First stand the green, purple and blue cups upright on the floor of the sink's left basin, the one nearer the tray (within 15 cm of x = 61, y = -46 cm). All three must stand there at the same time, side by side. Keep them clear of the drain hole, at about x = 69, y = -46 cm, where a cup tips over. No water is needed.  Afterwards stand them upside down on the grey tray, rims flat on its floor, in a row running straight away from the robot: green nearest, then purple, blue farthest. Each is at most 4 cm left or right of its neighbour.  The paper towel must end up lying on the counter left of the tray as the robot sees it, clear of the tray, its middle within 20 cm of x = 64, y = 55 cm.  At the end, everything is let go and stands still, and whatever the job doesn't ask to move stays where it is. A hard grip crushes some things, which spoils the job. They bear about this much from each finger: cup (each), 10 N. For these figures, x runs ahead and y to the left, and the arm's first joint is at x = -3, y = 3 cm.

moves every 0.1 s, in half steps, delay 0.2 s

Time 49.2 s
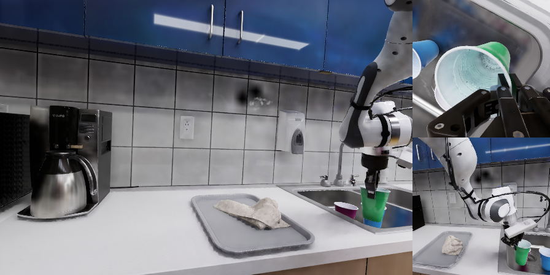C502 R661557436519596519428527436009e609426341

R574574557
R564562550
R565570549501498503500
R563576548
R567584549501498503500
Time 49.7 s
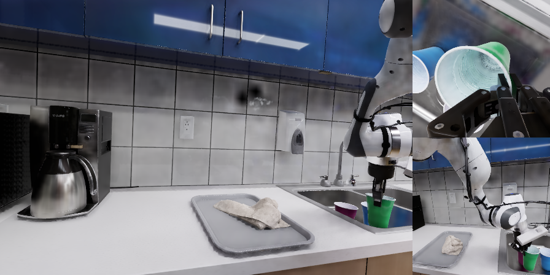C502 R672566441518597519429526434009e616434350

R555596541
R540606536
R523592530
R513574527
R512548524505498503525
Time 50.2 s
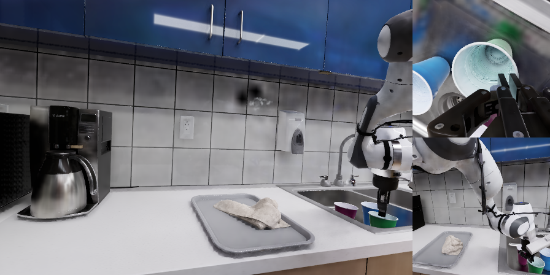C502 R679579445517597517430524433009e622443356

R512530522506500501525
R513520518506500501522
R512516515506500501513
R511518514506500501500
R509518513
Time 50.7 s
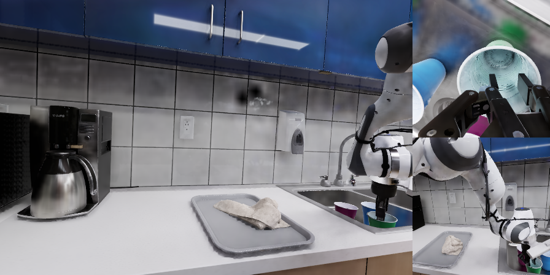C502 R679583446516597517430524433035e624447359

R510518512
R507514508
R504508506
R500502504
R499498502
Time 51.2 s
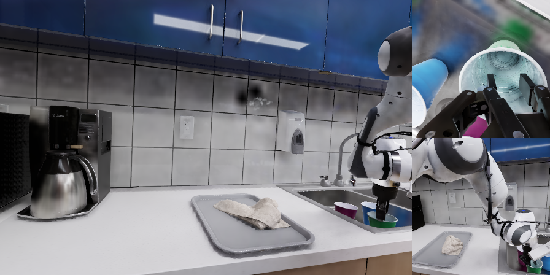C502 R681586447516597519430525433034e625449360

R498496499
R492458489
R485420481
R476376468
R464344451
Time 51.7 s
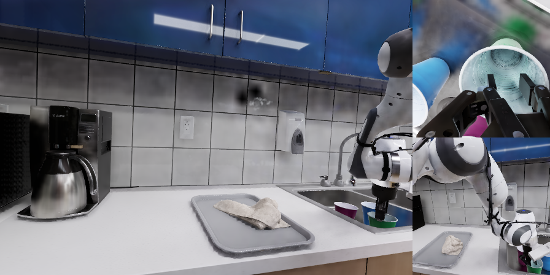C502 R681584449516596521430526434034e625447358

R464374444493500501540
R460370433490500502540
R461370427490500502540
R469404433491502500540
R476438441491504500532
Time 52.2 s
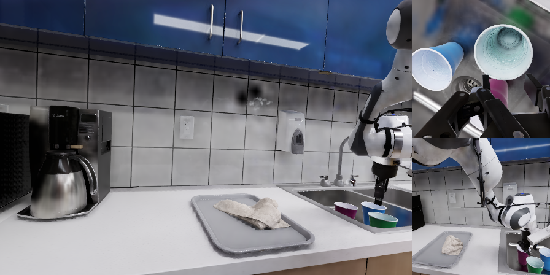C502 R677558447515596524431527433060e621434349

R481472448491504500523
R485496454489504499514
R489502461490504497505
R491500464490504497500
R492496471494504499500
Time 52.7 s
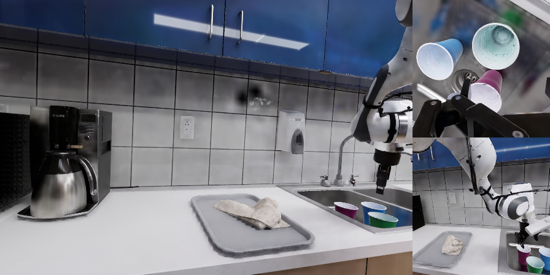C502 R675553443515596522431526433087e618428343

R494492481
R498490490
R500494496
hold
hold
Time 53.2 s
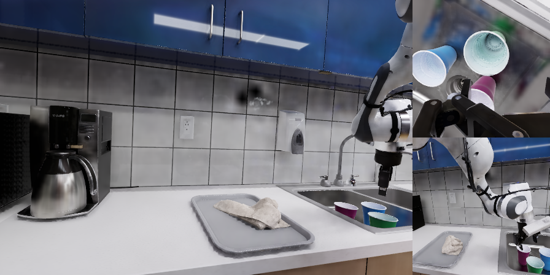C502 R674552440516597519429525434087e617427341

R501504503
R502504505
R502504505
R502504505
R502504505
R502504505
R502504505
R488502510e498502504
R449500521500500504500e487500503
R392498537500502509500e472496502
R324494548500504513500e456490498
R261490548498504517500e440484490
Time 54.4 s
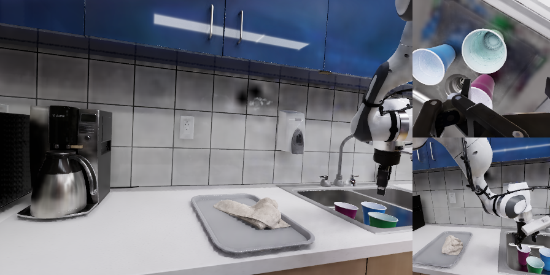C502 R669552442515597519429524434087e614427341

R214482535496506521500e429478480
R290480513496504516500e449478477
R276474490495506515500e447474467
R262472465490508515500e447472458
R219472444487508516500e440470450
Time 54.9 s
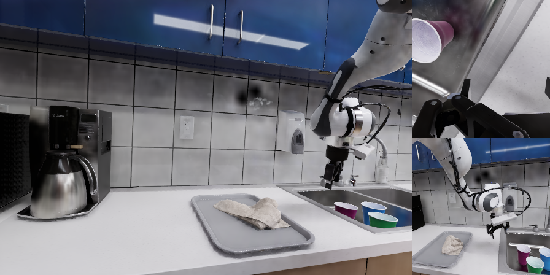C502 R620552451504598517425514435087e603425341

R286474448492506512500e455474457
R288474431491504509500e457474452
R304476414490506506500e461476449
R298476398488508505500e462476447
R307474394488506505500e464476446
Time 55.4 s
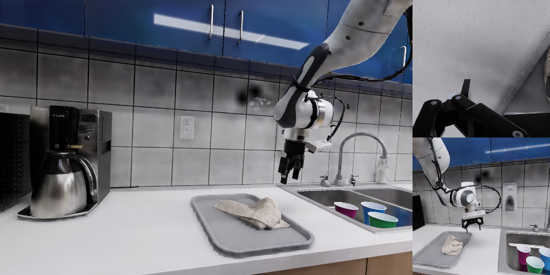C502 R578549443498599511423505437087e594422336

R346476402490504502500e475480452
R405480425493504501500e489484461
R463484454e500488473
R498488477
R513490487
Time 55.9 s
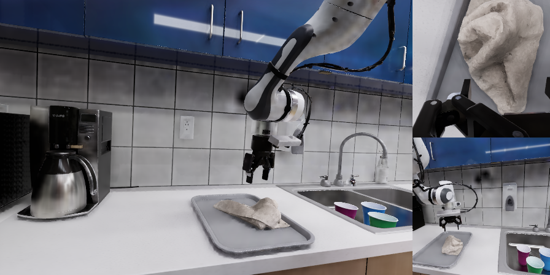C502 R547547428496600506421500438087e587420330

R514492489
R513492491
R513490491
R511490492
R505492494
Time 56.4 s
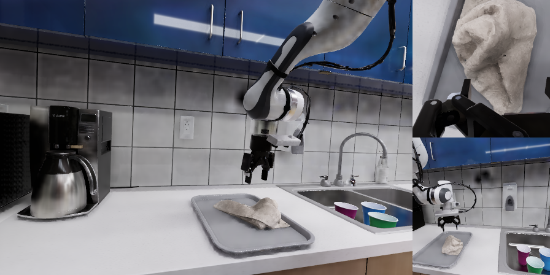C502 R548547428496600505421500439087e588420329

R501496494
hold
R496502498
R497502501
R496502503
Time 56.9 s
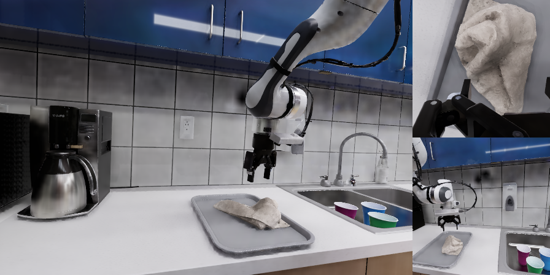C502 R549545426496600505421500439087e588419328

R498502504
R498502504
R498502504
R498502504
R498502504
R498502504
R497530505
R496556507
R495584511
R495604515502498501500
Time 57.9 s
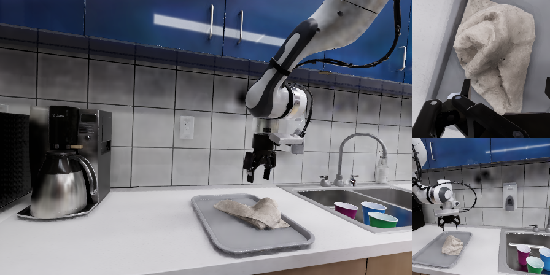C502 R549548426496600504421500439087e587421331

R494612517
R494612517
R494598517
R493584519504496502500
R492552521504496502460
